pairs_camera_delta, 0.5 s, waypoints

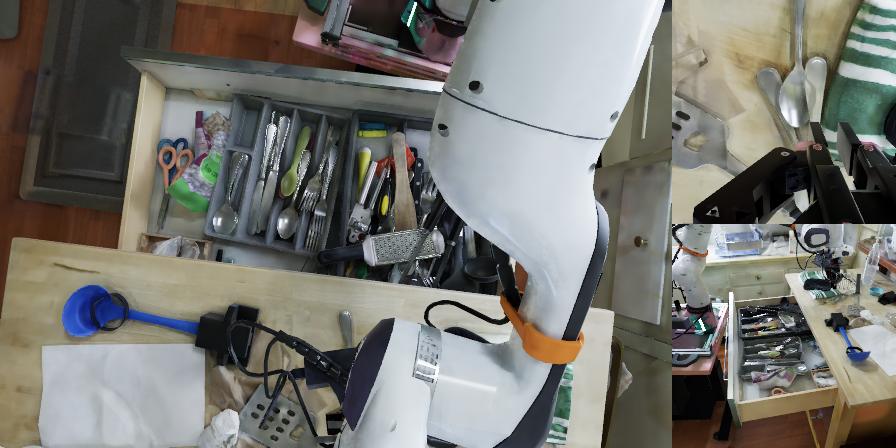R 53 279 663, 2 19 98, 99 -14 0, 17. Camera 751, -1 -3 -100

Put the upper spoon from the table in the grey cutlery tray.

position x=+5 y=+60 z=+15 rotation rx=-0.6 ry=+0.5 rz=-3.1
